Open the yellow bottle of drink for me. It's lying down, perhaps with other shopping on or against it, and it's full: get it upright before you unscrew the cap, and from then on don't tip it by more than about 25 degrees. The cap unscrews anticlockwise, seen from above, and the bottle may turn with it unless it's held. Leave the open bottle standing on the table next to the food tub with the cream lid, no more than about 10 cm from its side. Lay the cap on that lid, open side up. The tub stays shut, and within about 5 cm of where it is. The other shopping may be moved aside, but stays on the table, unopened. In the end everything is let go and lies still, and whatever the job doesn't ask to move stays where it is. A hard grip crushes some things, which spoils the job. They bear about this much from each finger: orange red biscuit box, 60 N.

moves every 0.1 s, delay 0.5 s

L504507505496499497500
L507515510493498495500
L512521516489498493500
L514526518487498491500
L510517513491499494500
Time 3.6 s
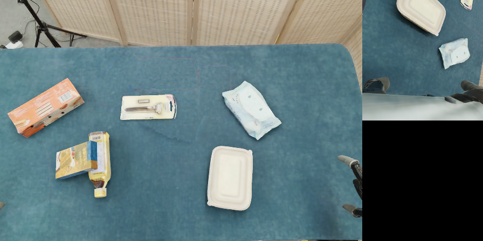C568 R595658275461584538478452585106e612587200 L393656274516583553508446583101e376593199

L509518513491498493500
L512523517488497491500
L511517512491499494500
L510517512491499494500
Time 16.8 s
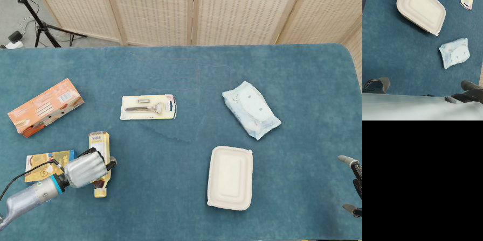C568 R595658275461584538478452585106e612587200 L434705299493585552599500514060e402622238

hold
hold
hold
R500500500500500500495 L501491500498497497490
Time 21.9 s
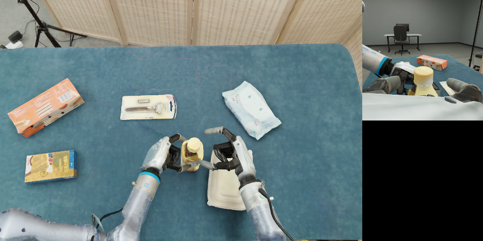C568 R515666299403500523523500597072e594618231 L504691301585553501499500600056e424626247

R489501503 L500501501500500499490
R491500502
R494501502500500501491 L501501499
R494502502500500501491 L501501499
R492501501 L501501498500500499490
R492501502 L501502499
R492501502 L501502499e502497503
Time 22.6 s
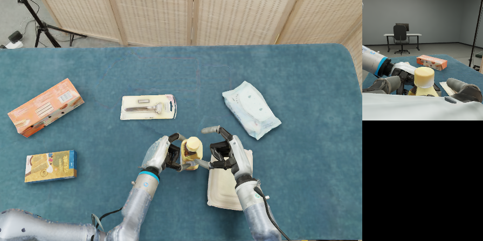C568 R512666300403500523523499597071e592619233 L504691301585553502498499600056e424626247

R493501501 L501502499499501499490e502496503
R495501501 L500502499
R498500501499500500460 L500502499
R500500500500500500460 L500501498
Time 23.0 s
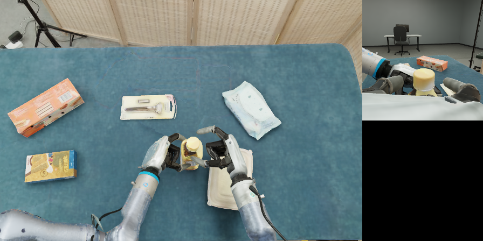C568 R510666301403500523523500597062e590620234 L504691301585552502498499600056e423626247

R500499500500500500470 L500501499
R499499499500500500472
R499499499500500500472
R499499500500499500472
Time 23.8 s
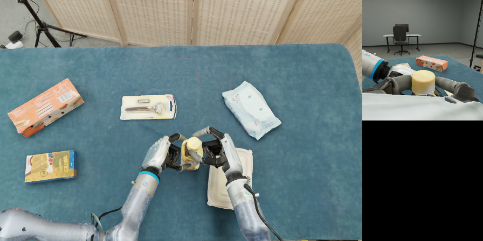C568 R507667302403500523523500597033e588622235 L504691301586551501499499600056e424626248

R500499500500497500490 L500501500500502500490
R500499500500494500490 L500501500500505500490
R500499500501489500490 L499501501500509500490
R500499500501485500490 L499501501500512501490
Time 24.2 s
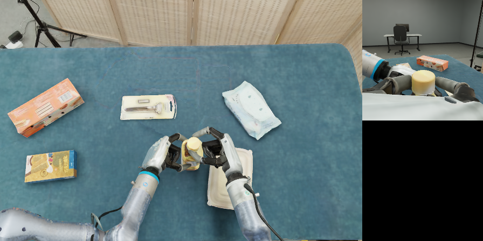C568 R507667301403500523523500597033e589621235 L504691301586551501499499600056e423625248

R500499499501484499490 L499501501500513501490
R500499499501484499490 L499501501500513501490
R500498500501484499490 L499501501501513501490
R500498500501483498490 L499501502501513501490
R500498500501483498490 L499501502501513501490
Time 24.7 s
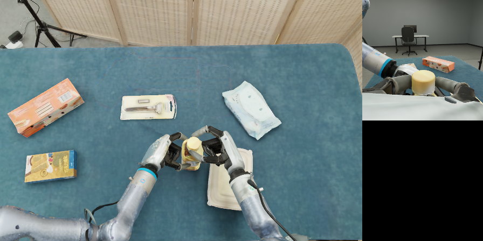C568 R507667302401499512512501599033e592616235 L504691302586550493508499600056e421623249

R499498500502484498490 L499501502501513501490
R499497500503484498490 L498501502501514501490
R499497500503483498490 L498501502501514502490
R499495499503483498490 L499501502503514503490
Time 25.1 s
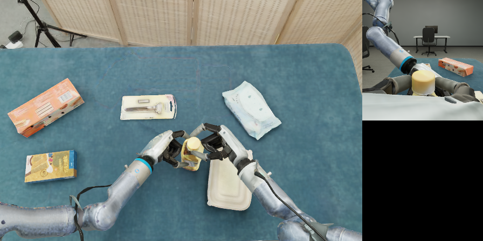C568 R508667301400498490490501600033e595609236 L504691302584550478526499597056e417618250

R499493499503483499490 L500501502504515503490
R499492499502483500490 L500501501504516502490
R499497498502483498490 L501501500504516502490
R500501497501490498490 L502500499503510502490
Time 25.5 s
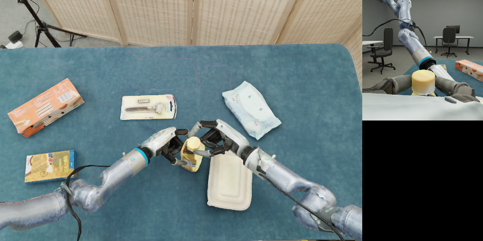C568 R508667302405498469469502595033e592604240 L504691303579548462543501590056e415617250

R500502498501497499490 L502500498503504502490
R501502499 L501500498
L501500498
L501500498
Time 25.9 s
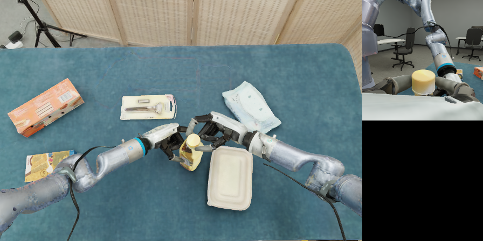C568 R507663302415498448448500585033e584601249 L504691304571548449558500581056e422613254

L501500498
L501500498
hold
hold
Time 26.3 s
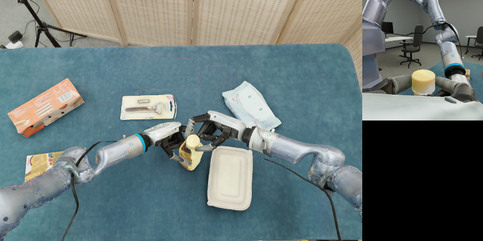C568 R507663302418500443443500582033e580602251 L504691304567552447563499578056e425613256

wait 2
R501494500
R501488501
R503484500505499497490
R505484500510498493490
R508488502514499491490
R509492502516498490490
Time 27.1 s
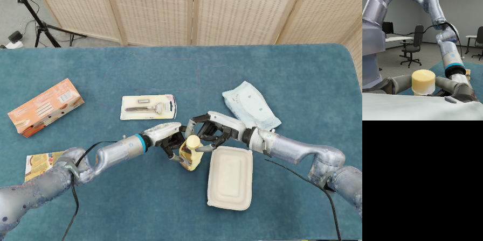C568 R507664301418500443443500582033e581601251 L504691304567551447563499578056e425613256

R510495501515498490490 L500500501500500500516
R511495501515499490490 L500500500500500500516
R510495499515499491490 L500500500500501500527
R510495500515498491490 L500500500500500500520
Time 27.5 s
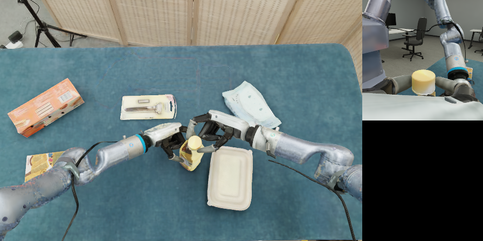C568 R508659299421512440440495580033e584594250 L504691304567551447563499578056e425613256

R510495500515498490490 L500500501500500500526
R510496500516498490490 L500499501499500499520
R510497499515498490490 L500500501500500500509
R510498499515499490490
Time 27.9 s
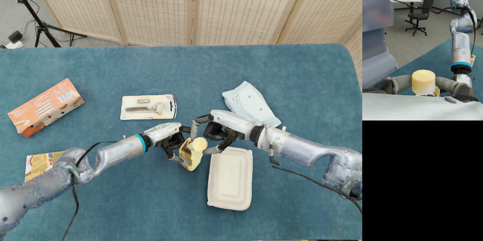C568 R512658298427538443434486574033e589587246 L504692304567551446563499578062e425613256

R510498499515499491490 L495497505500499500500
R510499499515498491490 L488494510500497500500
R510501499515498490490 L480490515501495500500
R509502498515498490490 L476489516500494500500
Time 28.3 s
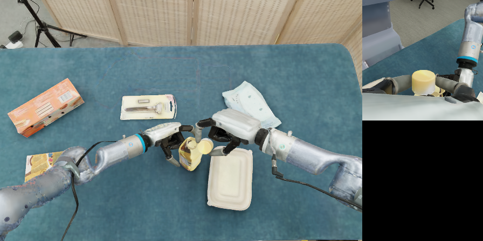C568 R515657297438561451428479566033e593583241 L504692304567551446563499578090e426613256

R510504497514498490490 L472486513500493500500
R510505497514498491490 L470483508500493500500
R509506497515498491490 L469482506499493500500
R508507496515498491490 L468481505500493500500
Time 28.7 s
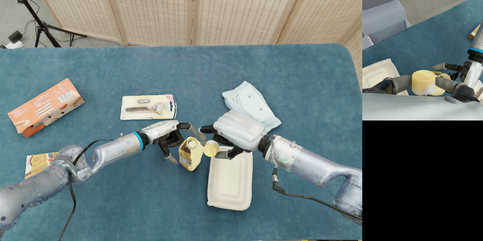C568 R519657295450580466421476557033e598582235 L501690306568551448561499579091e424611256

R508508496514498491490 L468481503500492500500
R509510496514498491490 L468481504499492499500
R508512496514498491490 L480489504499495499500
R508512495514498491490 L493497502
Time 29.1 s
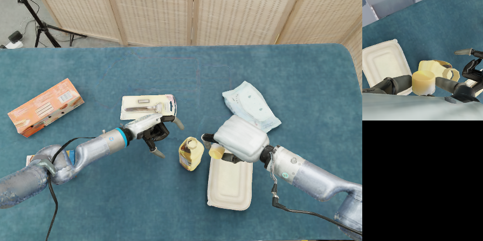C568 R522660294466593485415476546033e603585229 L491684309572551454554499584091e415605255

R507512495514497491490
R508513496515497490490
R508514496515497490490
R509515495515497490490
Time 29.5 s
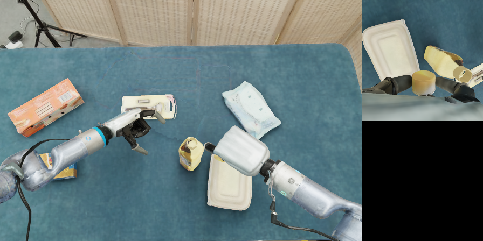C568 R526663293480598507410479537033e607593222 L479677311576551461546499589091e405598251

R509515495515497490490
R509515495515497490490
R508515495515497490490
R508515495515497491490
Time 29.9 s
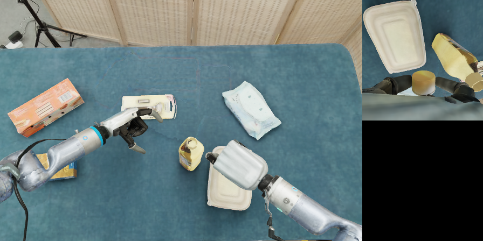C568 R529668291494596529405485528033e608602215 L478677311577551461546499589091e405597251

R508515495515497491490
R508515496515497490490
R506516496515497490490
R506517496515497490490
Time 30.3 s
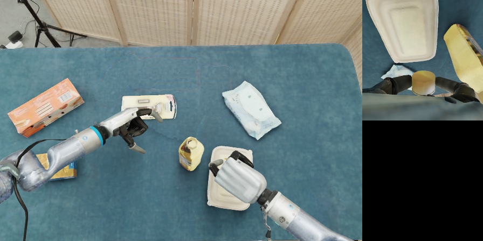C568 R532674290506586551402495521033e607610209 L478677311577551461546499589091e405598251

R504520496515496490490
R503521498515496490490
R500513499509498495490
R498510500507499497490
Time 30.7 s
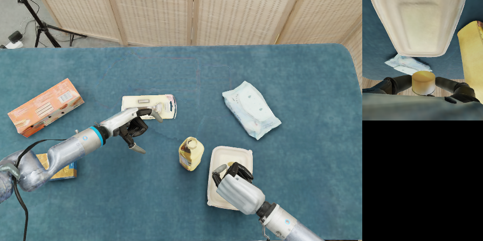C568 R536680288515570570401505516033e604618205 L478677311577551461546499589091e405598251

R500512501508499495490
R500513500506498495490
R499510500505498496490
R500507501505499497490
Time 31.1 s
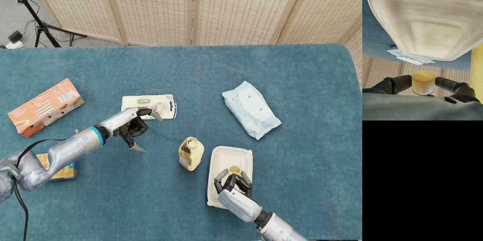C568 R538688287520551584402516513033e599627204 L478677311577551461546499589091e405598251

R500507501
R500507501
R500507501
R500507500
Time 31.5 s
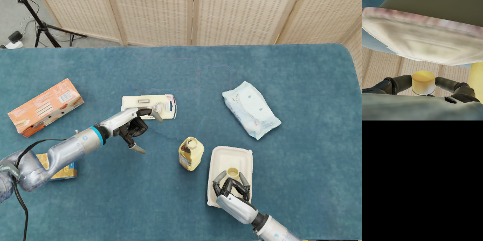C568 R537692287521541589403521513033e594633205 L478677311577551461546499589091e405598251

R501505501
R501502501
hold
hold
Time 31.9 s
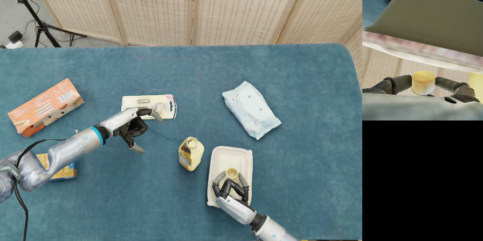C568 R537695287521537591403522513033e591636206 L478677311577551461546499589091e405598251

hold
R501501501499500500528
R501501501499500500528
R501500501500501500519
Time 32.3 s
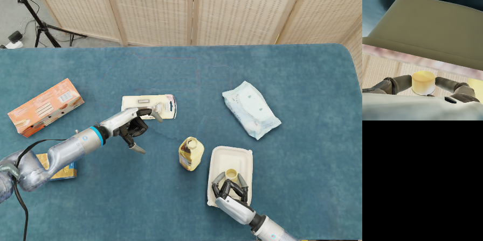C568 R537696287520537591403522513033e590637207 L478677311577551461546499589091e405598251

R501500500500501500506
hold
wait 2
R500493500
R500485500
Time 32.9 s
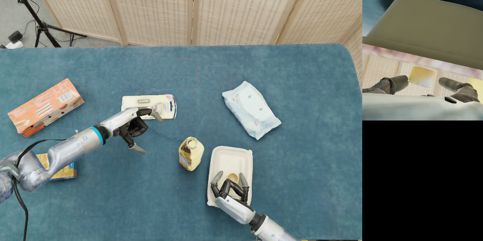C568 R537697287520538590403522513047e590637207 L478677311577551461546499589091e405598251

R504477500
R507473500
R519473498
R529475496
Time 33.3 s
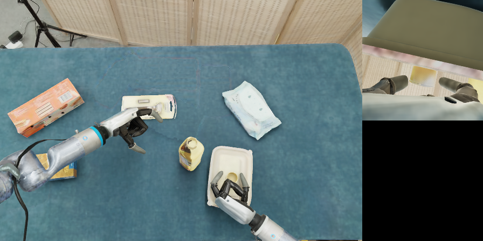C568 R537696287521538590403522513048e591636206 L478677311577551461546499589091e405598251

R535480494
R531485494
R527489495
R516494497
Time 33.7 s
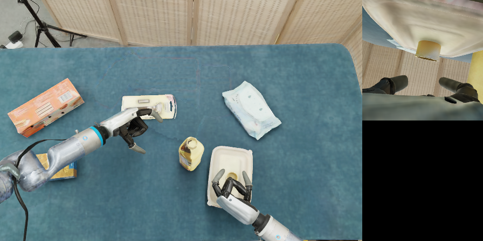C568 R538686286520538590403521513048e597629204 L478677311577551461546499589091e405598251

R513496497
R513496496
R514496496
R511496497
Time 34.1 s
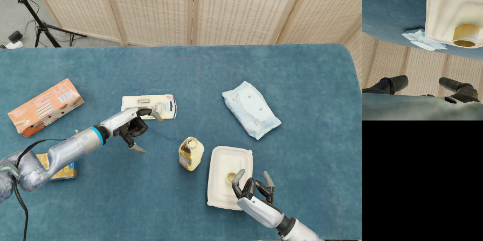C568 R551678285521538590403521513048e604621201 L478677311577551461546499589091e405598251

R509497498
R508498498
R508498497
R507498497
